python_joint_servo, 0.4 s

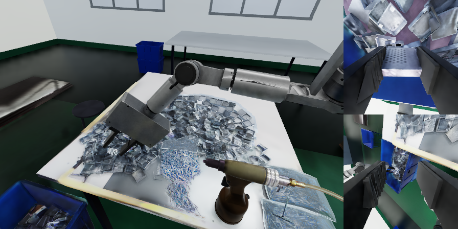R joints 36 81 0 -52 117 54 63, 581 154 263, 0 64 -77, 2 -77 -64, 43. L joints 19 3 15 -100 -117 42 -66, 366 565 -96, -34 -23 -91, 81 -57 -16, 40. Base. Camera 251 -3 624, 81 -1 -59, 1 -100 3
right.servo_j([0.624, 1.421, -0.007, -0.911, 2.044, 0.945, 1.098])
right.gripper.move(0.043)
left.servo_j([0.338, 0.057, 0.260, -1.748, -2.042, 0.729, -1.157])
left.gripper.move(0.040)
base.move(0.000, 0.000, 0.000)

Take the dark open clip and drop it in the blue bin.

right.servo_j([0.627, 1.387, -0.055, -0.950, 2.039, 0.948, 1.122])
right.gripper.move(0.044)
left.servo_j([0.339, 0.055, 0.259, -1.748, -2.042, 0.729, -1.158])
left.gripper.move(0.029)
base.move(0.000, 0.000, 0.002)
